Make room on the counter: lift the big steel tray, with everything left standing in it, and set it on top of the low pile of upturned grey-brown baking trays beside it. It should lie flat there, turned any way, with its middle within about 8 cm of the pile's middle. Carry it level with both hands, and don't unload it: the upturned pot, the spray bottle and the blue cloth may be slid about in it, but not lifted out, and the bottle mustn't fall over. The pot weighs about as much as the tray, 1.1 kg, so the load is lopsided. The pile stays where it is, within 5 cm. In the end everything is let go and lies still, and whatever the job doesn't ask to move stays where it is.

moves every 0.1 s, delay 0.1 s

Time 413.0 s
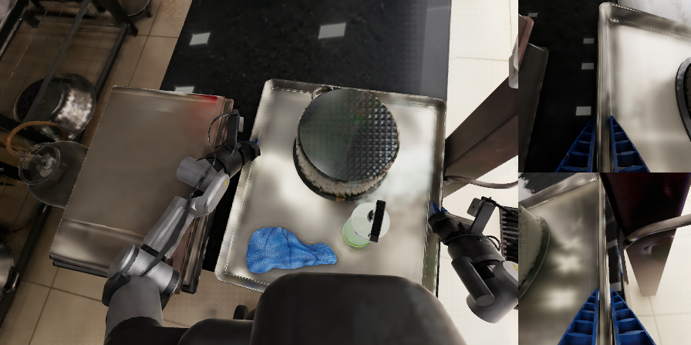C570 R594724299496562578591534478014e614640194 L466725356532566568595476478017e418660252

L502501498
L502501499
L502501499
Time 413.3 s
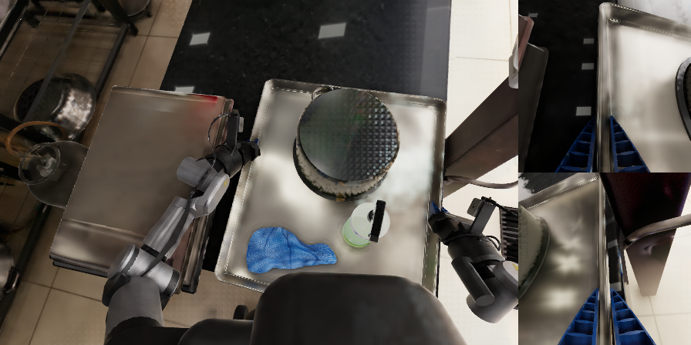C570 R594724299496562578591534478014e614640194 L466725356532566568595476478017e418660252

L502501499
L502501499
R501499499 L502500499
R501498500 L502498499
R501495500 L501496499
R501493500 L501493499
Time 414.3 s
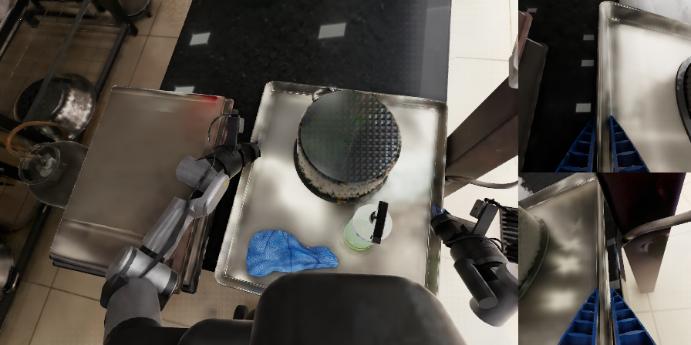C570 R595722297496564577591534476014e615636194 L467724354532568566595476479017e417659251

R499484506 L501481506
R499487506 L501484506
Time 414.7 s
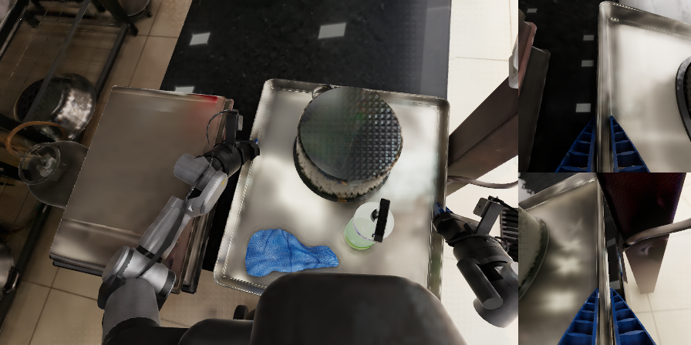C570 R595718297497564577591534476014e617634194 L466721354532568566595476479017e416659251

R500493506 L502490506
R499493506 L501490506
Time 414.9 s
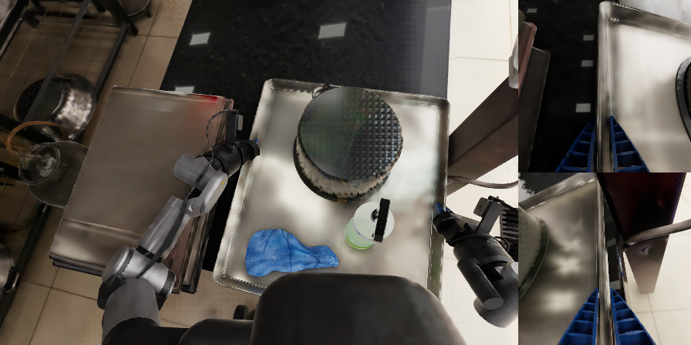C570 R595718297497564577591534476014e617633194 L466721354532568566595476479017e416659251

R499493506 L501490506
R499493506 L501490506
R500495504 L502492505
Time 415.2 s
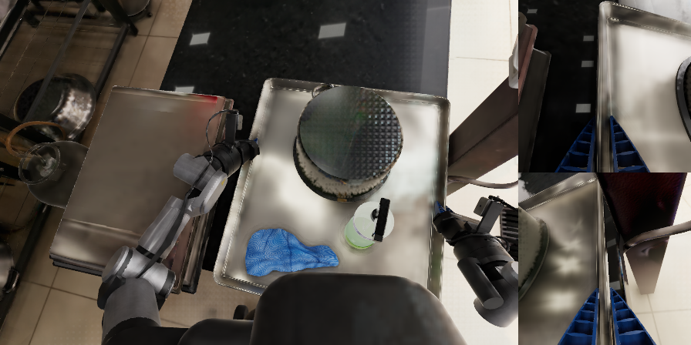C570 R595718298496563577591534476014e617633194 L466720355532568566595476479017e416659251

R500497503 L502494504
R499498502 L501495503
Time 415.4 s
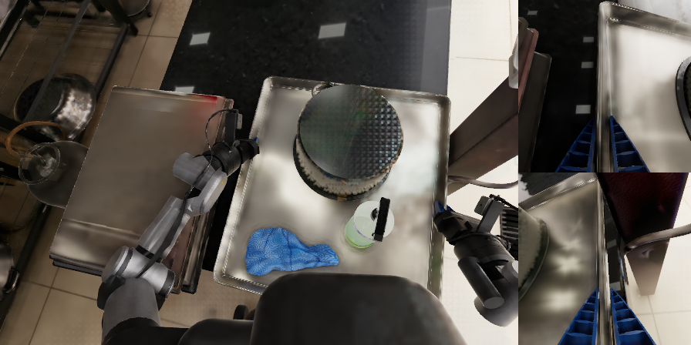C570 R595717298497563578591534477014e617633194 L466719355532567567595476478017e416659251

L501497502
L501498501
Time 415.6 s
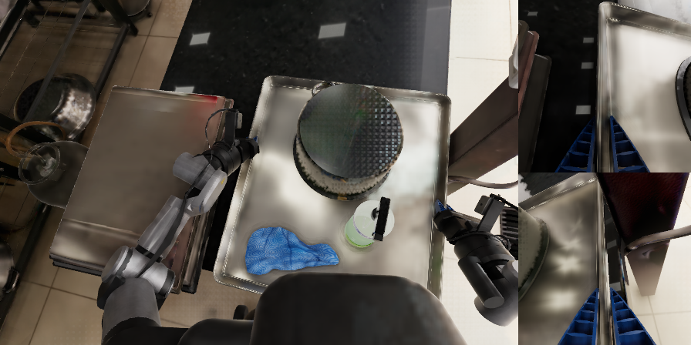C570 R595717299496563578591534477014e617633194 L466719355532567567595476478017e416659251

L501499501
L501499500
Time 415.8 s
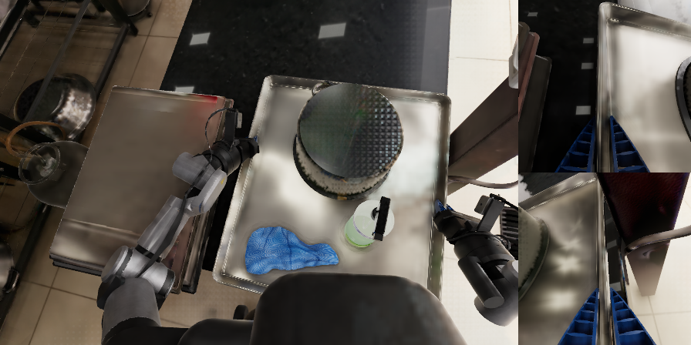C570 R595717299496563578591534477014e617633194 L466718356532567567595476478017e416659251

hold
hold
hold
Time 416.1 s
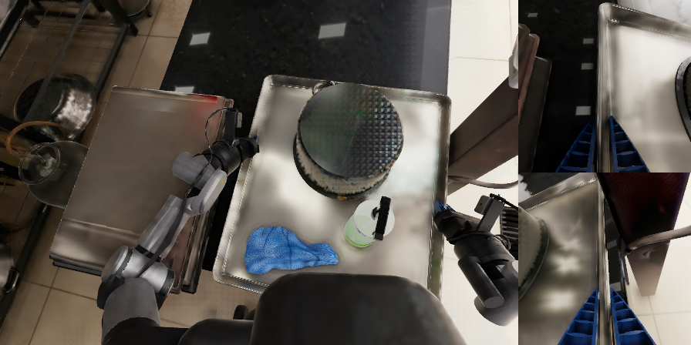C570 R595717299496563578591534477014e617633194 L467718356532566567595476478017e416658251

hold
R500497501 L501497500
R500493501 L501494501
R501482504 L502482504
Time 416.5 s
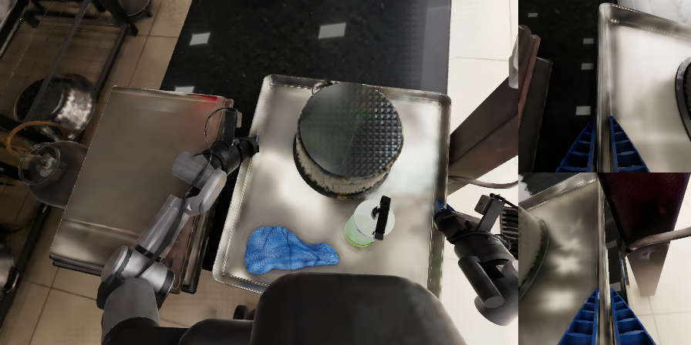C570 R595716299496563578591534477014e617632194 L466717356532566567595476478017e416658251

R502472506 L503472506
R503461511 L504460511
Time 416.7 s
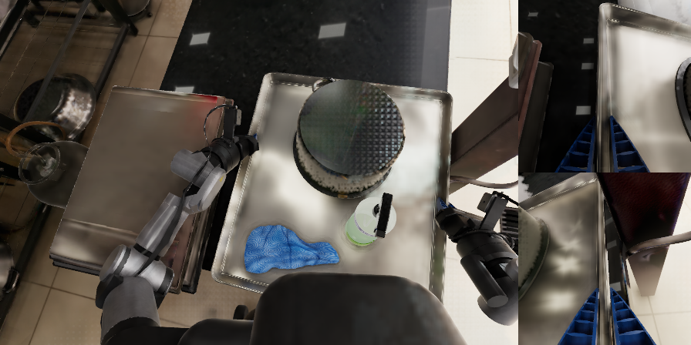C570 R595712300496563578591534477014e619629196 L467714357532567567595476478017e415657252

R503456512 L505455513
R502455515 L503454514
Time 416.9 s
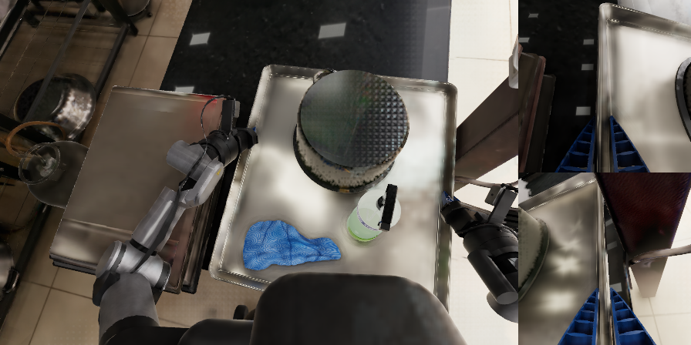C570 R596704302496563578591534476014e622622198 L467705359532567567595476478017e414655255

R500456517 L500455514
R491464520500497499490 L487463511500498500490
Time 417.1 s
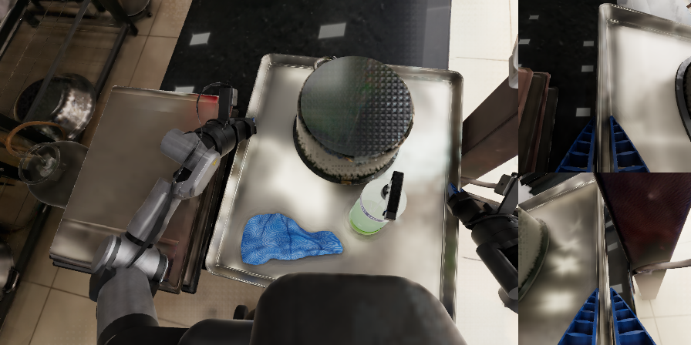C570 R596695305496563578591534476014e624614202 L467696362532567567595476478017e413651258

R483471523501495499490 L476470508500496500490e492491502
R469482526501494500490 L459484500499494500490e484497490
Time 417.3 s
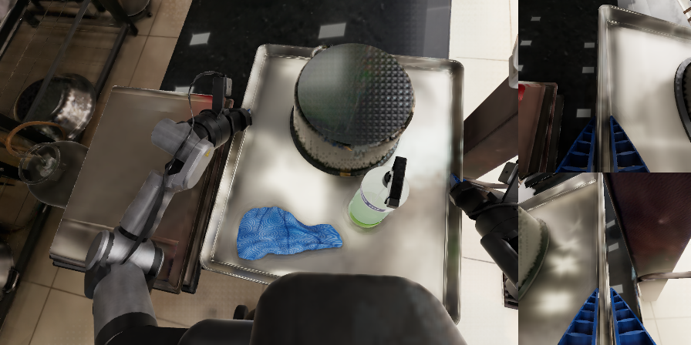C570 R593688309495563577591534478014e625608207 L464689364531567568595476480016e412649260

R459490529501493500490 L447493495500493499490
R447493529501491500490 L433502486499492500490
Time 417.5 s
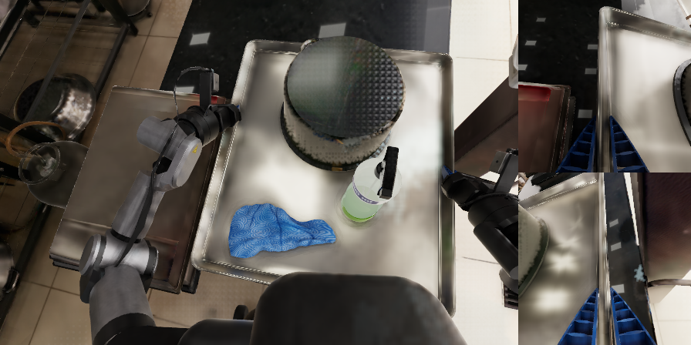C570 R587686313492564577592533482014e625608212 L456685363529566569596476484016e409648257

R442493529502490501490 L428502482499491501490
R439494526502490501490 L426502478500491501490
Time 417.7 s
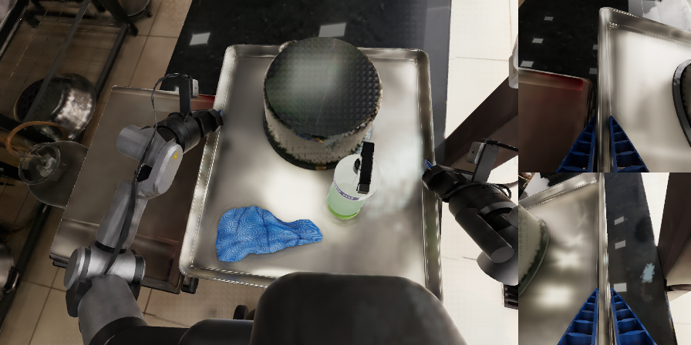C570 R577686318488564576594533487014e624615218 L443685360525566571596475489016e402647251

R438495524501491501490 L426503476500491500490e474498460
R435496522501491502490 L426504473499490500490e478498460
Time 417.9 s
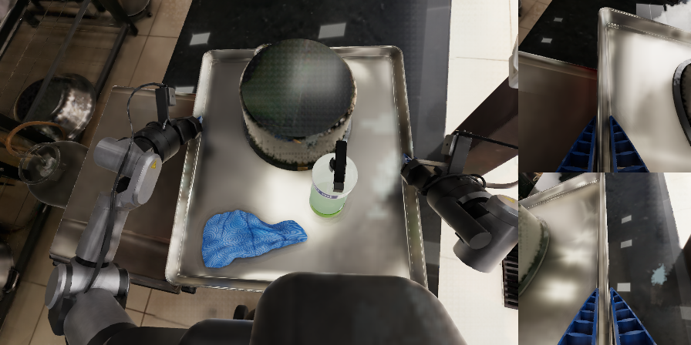C570 R565686322483564575594532494014e621623225 L428685356520566572597476495016e396646244

R434496521501490502490 L426503472499490500490
R433496519501490501490 L427502470499490501490
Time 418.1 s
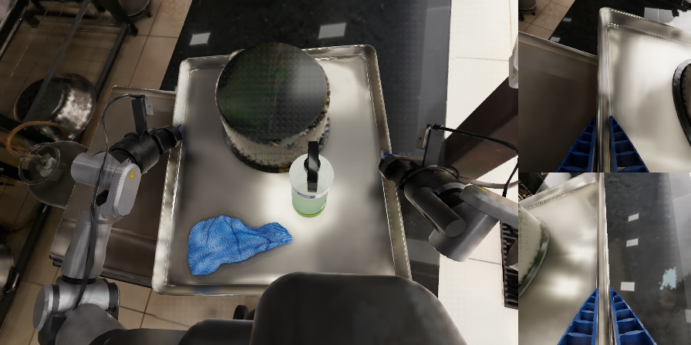C570 R553686326478564574594533499014e617630232 L414685350516566573597475501016e392645236

R432496518501490501490 L427502469499490501490
R431496518501490502490 L428502469499490500490
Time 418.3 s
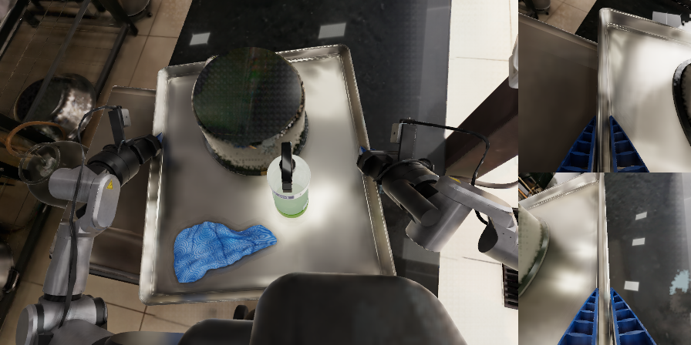C570 R540686329474564572594533506014e611636240 L400685344511566574597476508016e389643228

R429496517501490502490 L428503469499490500490
R428496517501490502490 L428503469499490500490e495496474
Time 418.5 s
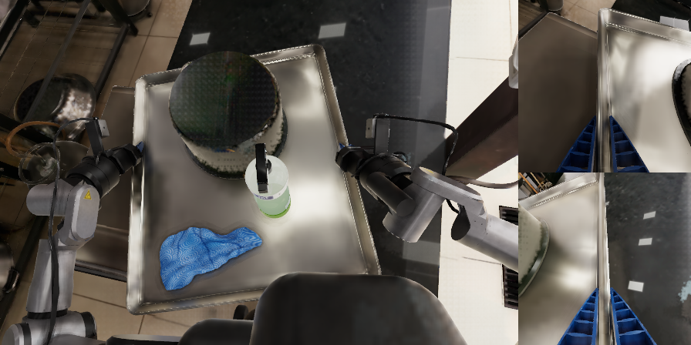C570 R527686332469564571594533512014e604640247 L387685338506566575596476514016e386640222

R427496517501490501490 L429503468499490500490e498497478
R427496518501490501490 L430503469499490499490
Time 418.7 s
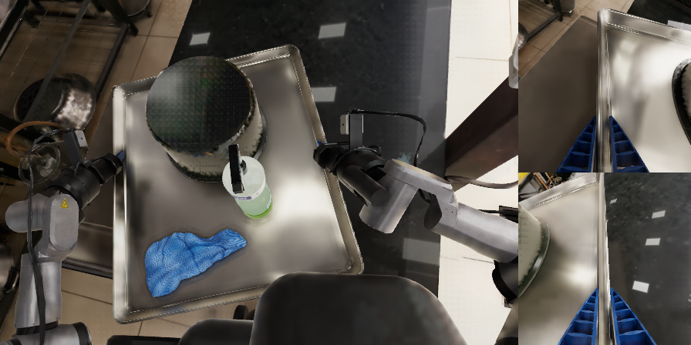C570 R514686335464563568593533518014e595643254 L373685332501566575595476519016e385639217

R427497518500490501490 L432503470499490499490
R427496519501491501490 L433501472499490500490
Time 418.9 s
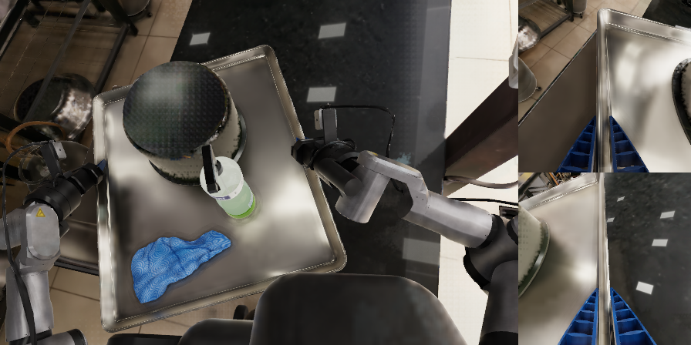C570 R500686338460564566591533524014e585644261 L360686326497566575594475525015e385639214

R427495519501491502490 L434500473499490500490
R430497519501490502490 L439501475499490500490
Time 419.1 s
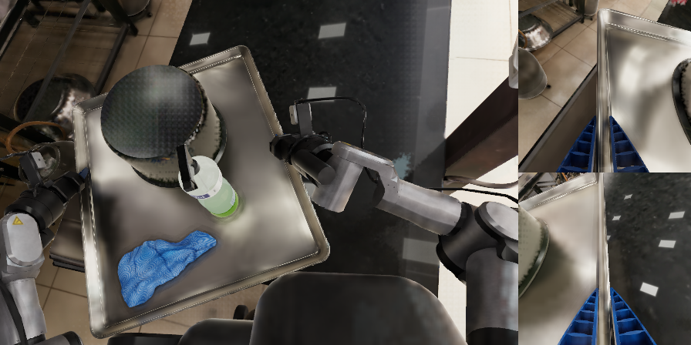C570 R486686341456564563590533529014e574644266 L347686320492566575592476531015e385638213

R434497519501491501490 L444502477499491500490
R447502516500493501490 L456504483499493500490
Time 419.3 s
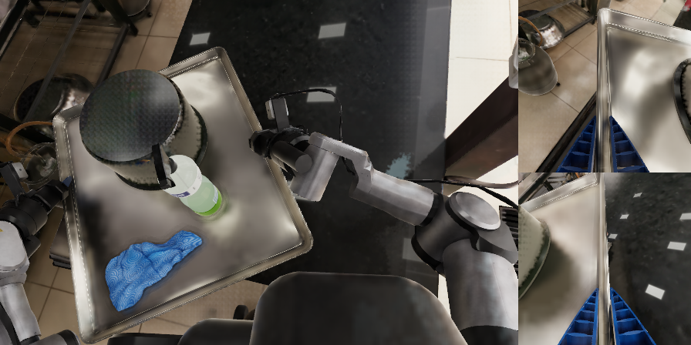C570 R473686345451563560587533535014e564642270 L335687315487566574590476537016e384636213

R456505513500495501490 L464507487500494499490
R473509508500497500490 L479510492500496499490
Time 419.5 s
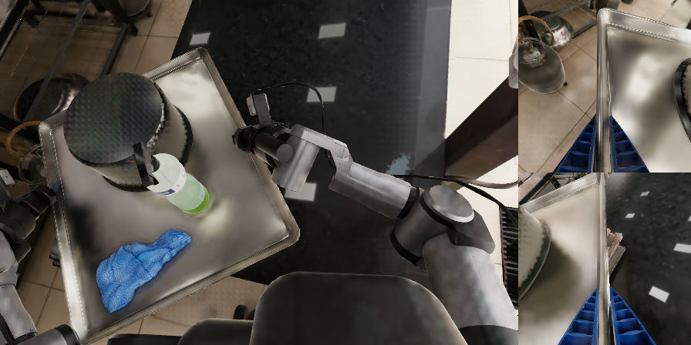C570 R463687348449563558586534539013e555640272 L327688312483566573588476541016e384636216

R482510503 L487510495
R491510501 L495509499
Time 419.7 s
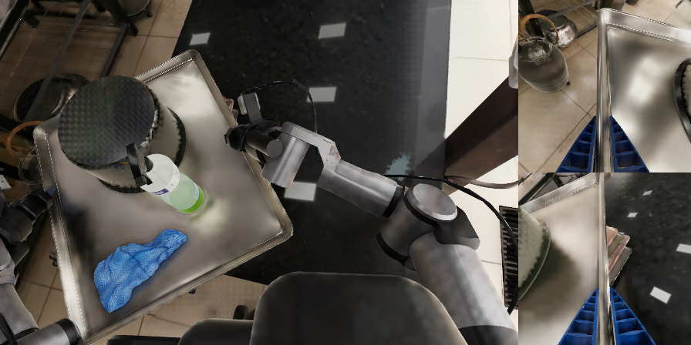C570 R459689349448563557585534540014e549639272 L323690310482566573587476544016e384636218

R495510499e498496502 L498510498
R497508499e501495503 L500508499
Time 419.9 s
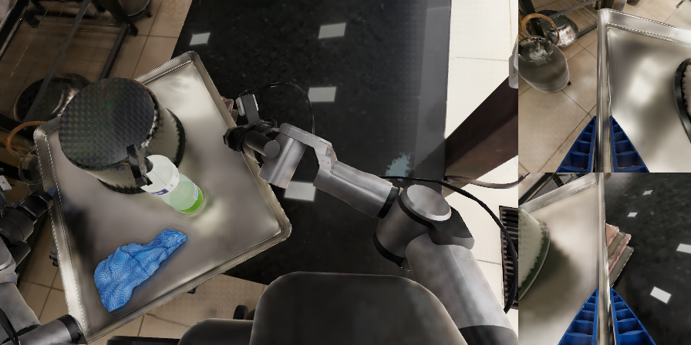C570 R458691349448563557585534540014e548639272 L323692310481566573587476544016e384637219

R498507499 L500508498
R498505499 L501506498
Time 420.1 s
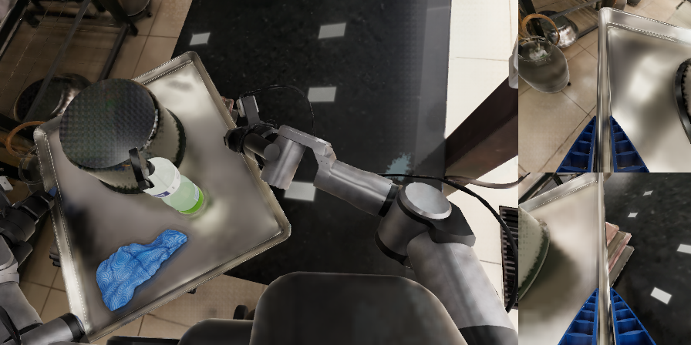C570 R458692349448563558585533541014e548638273 L322693311481566573587476544016e384637219

R497504499 L501505497
R497503498 L500504497
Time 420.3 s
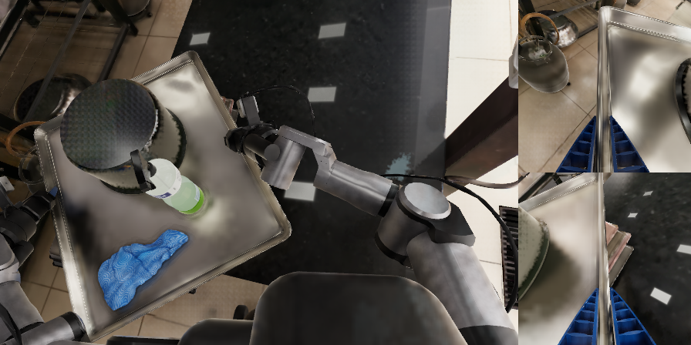C570 R458692350448563558585533541014e548638273 L322694311481566573586476544016e385638220

R497502497 L500503497
R498502497 L500502497
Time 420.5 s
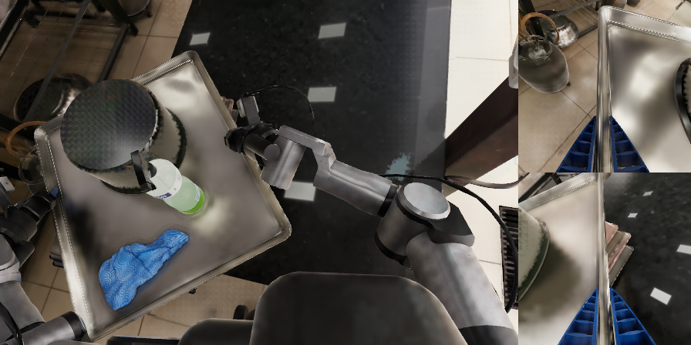C570 R458693350448563558585533541014e548638273 L322694311481566573586476544016e385638220

R498502498 L501502497
R498502498 L501502497
R498502498 L500502497
R498502498 L500501497
R498502498 L500501497
R498501498 L500501498
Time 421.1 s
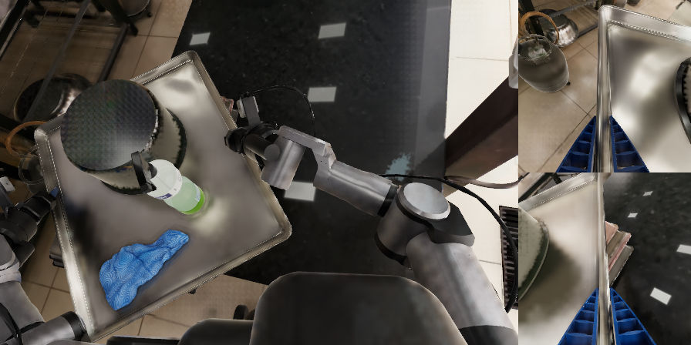C570 R458693350448563558585533541014e548638273 L323694311482566573586476544016e385638220

R498501498 L500501498
R498503498 L500503498
R498505498 L500504498
R499505499500499501523 L500504498499500500521
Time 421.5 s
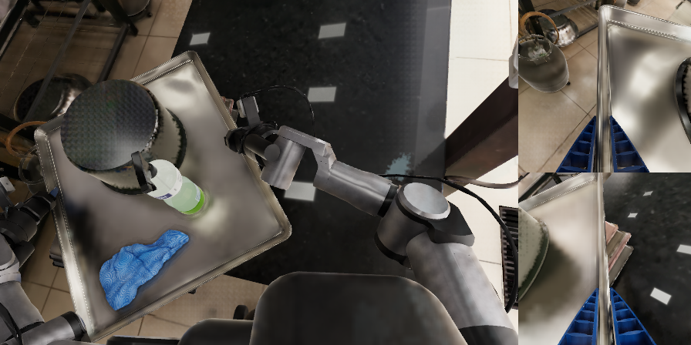C570 R458693350448563558585533541014e548638273 L322694311482566573587476544016e385638220

R501504499500499501523 L501504498499500500521
R506499498499500500518 L500498495499500499517
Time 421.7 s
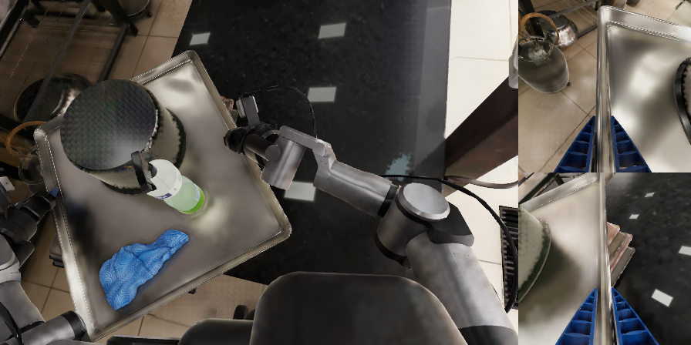C570 R456692350446561558584534542025e548638273 L323694311481565573587476543026e385638220

R513495499e512491506 L498494490
R517482495e522487507 L497481482
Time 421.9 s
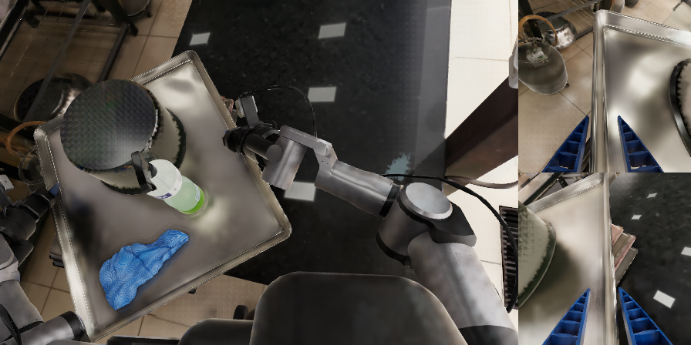C570 R457690349445561557583535543035e549638273 L323692312482565574587475543036e384637219

R520470490 L500471476
R518469482 L504471470
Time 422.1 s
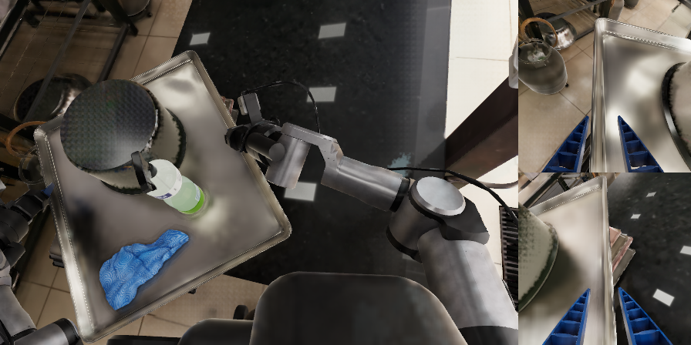C570 R460685348446561557584535542035e554635275 L323685309482565574587474543036e383635215

R516473477 L508476467
R512484480 L507488471
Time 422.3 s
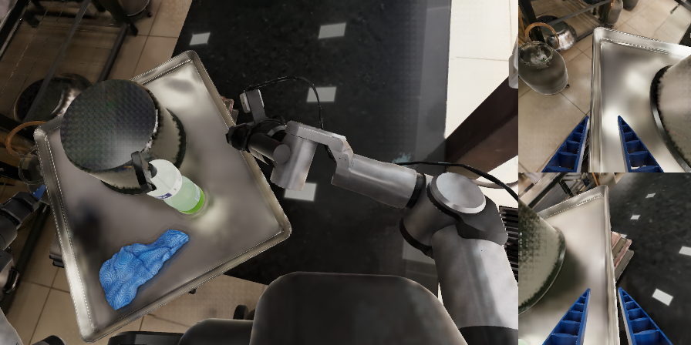C570 R462677344446561557584535542035e559633276 L325678305482565574587475543036e383632209

R510493488 L504496478
R508502494 L501504485
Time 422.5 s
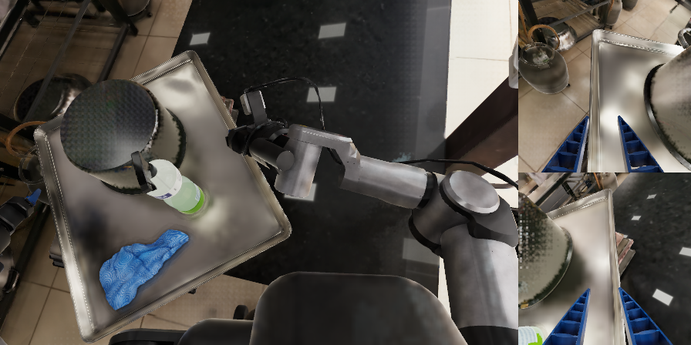C570 R463673340445561557583535543035e562632276 L327674302482565574587475542036e383631204

R506506499 L498506490
R506508501 L497508492
